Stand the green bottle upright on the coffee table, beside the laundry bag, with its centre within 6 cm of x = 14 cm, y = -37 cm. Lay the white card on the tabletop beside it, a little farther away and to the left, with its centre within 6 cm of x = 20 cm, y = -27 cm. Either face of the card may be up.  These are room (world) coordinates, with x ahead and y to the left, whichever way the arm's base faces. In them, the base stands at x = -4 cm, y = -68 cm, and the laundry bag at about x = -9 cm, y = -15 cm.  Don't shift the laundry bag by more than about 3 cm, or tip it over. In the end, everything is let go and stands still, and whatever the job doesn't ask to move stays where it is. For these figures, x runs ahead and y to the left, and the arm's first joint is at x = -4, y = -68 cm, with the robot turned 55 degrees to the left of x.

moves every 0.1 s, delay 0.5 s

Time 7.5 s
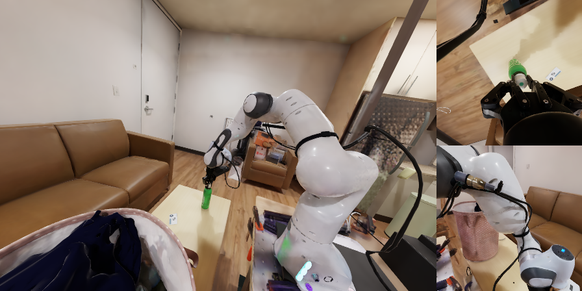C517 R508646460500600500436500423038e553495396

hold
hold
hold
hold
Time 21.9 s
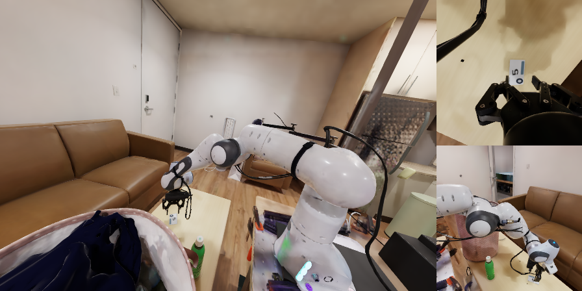C517 R456683426505598481406498467066e524542380

hold
hold
R500498500
R501498500
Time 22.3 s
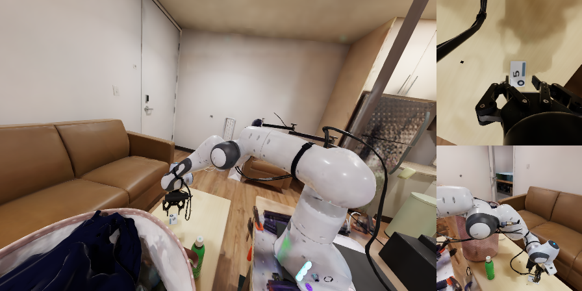C517 R457685425506598480405500469066e524544380

R501499499
R501499499
R501499499
R501499499
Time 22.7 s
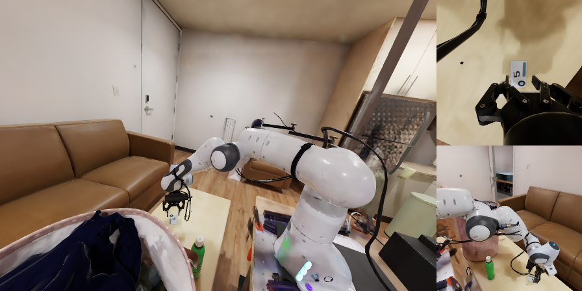C517 R457686426506598480405500470066e525546380

R501499499
R501499499
R501503499
R501507500
R501510501
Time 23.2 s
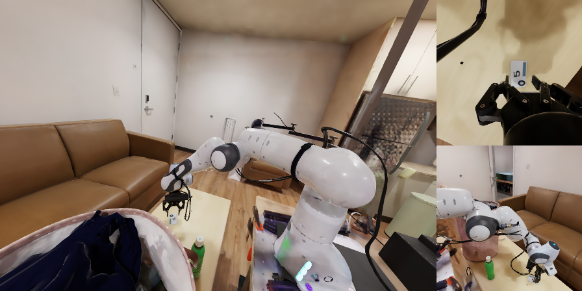C517 R457686426507598480405500470066e525547380

R500509502
R499511502
R498512503
R497511503
R496511503
R496511503
R496509502
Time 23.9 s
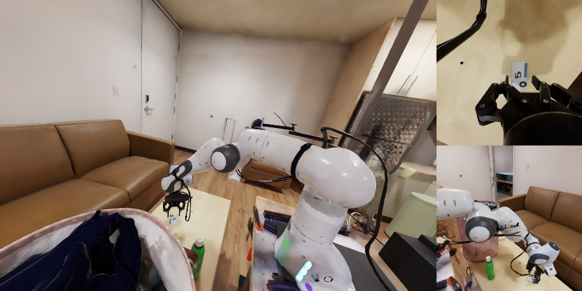C517 R458687426507598480405501470066e525548380

R496507502
R496505502
R497504502
R497503501
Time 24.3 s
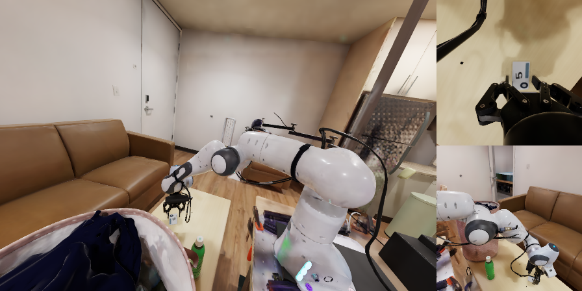C517 R459689426508598479405501470066e526551379

R497503501
R498503501
R498502500
R499502500
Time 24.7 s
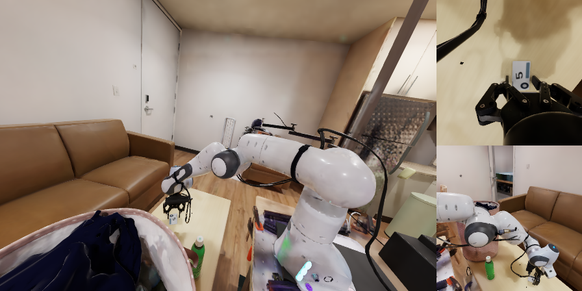C517 R458690426507598480405501470066e526553379

hold
hold
hold
hold
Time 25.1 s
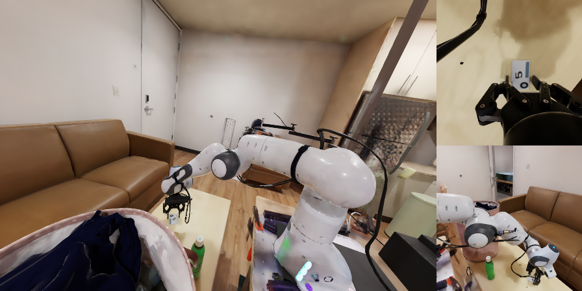C517 R458691426507598480405500470066e527554379

hold
R500499500500501500460
R500499500500501500460
R501499500500500500460
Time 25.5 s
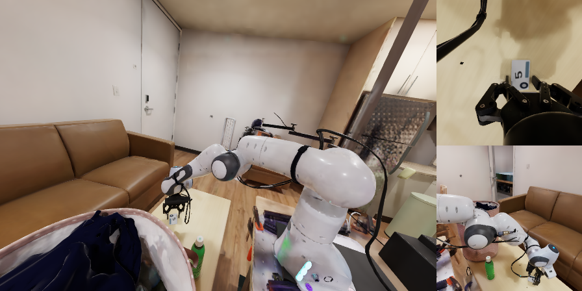C517 R458692426506598480405500470066e527555378

R504498500500500500460
R500500500500500500460
R500500500500500500460
R499500500500500500460
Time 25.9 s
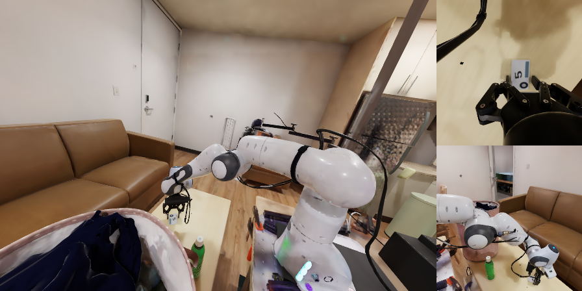C517 R457691426506598480405500470059e527555378

hold
R500494500
R500488500
R500476500
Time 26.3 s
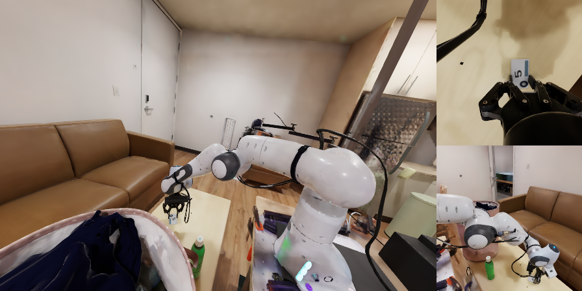C517 R457691427506598480404500470048e527554379

R501466499500502500490
R503454486499506500490
R506445473499509499490
R510451458498511499490
R515459447498511499490
R519467442498512499490
R520476454499509498490
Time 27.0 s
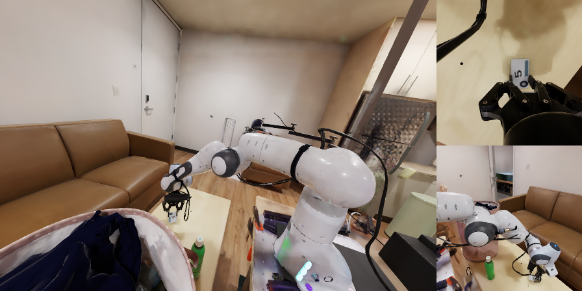C517 R456688427506598480404499471048e526552379

R521480456499510498490
R519482456500511499490
R518484453500512500490
R516485462500510500490
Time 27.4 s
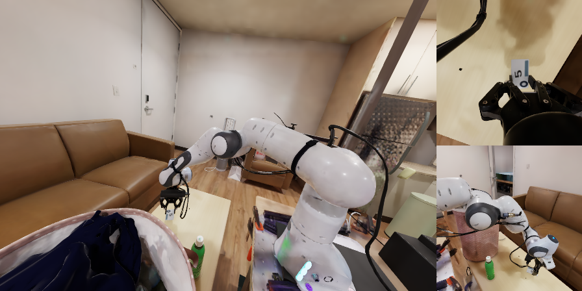C517 R453676419503598478402499480048e523533380

R516485461500510500490
R516485461501511500490
R516486456501512500490
R515487465501510500490
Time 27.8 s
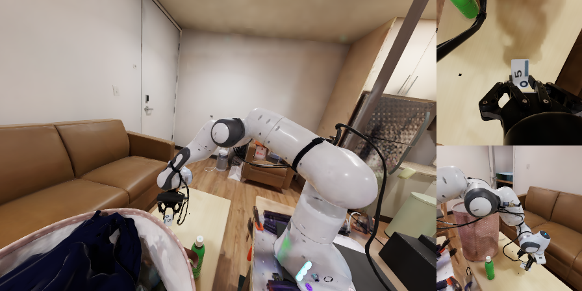C517 R455673407503597476401500487048e521523378

R516489464501510500490
R516491464501511500490
R517494460501512500490
R516494469502510500490
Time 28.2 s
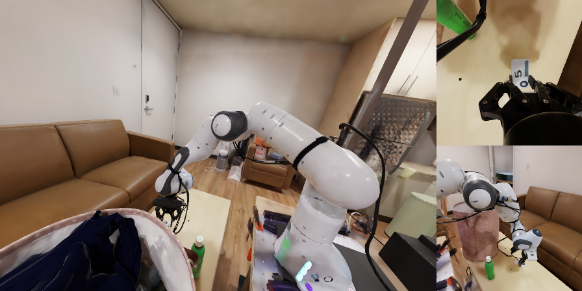C517 R457671393501596474400500497048e519516375

R517503472502510499490
R518511474502511499490
R518518473502512500490
R517526479502510500490
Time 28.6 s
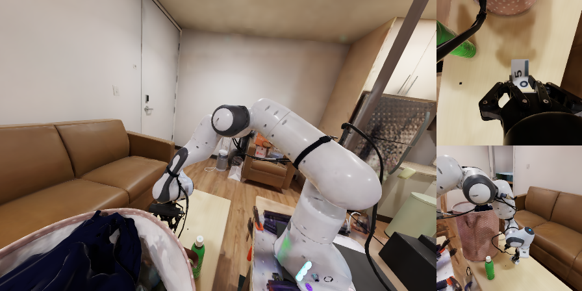C517 R458671380498596472400500505048e518512372

R516530487502508500490
R514530496503506500490
R510523502503505500490
R506520505503504501490
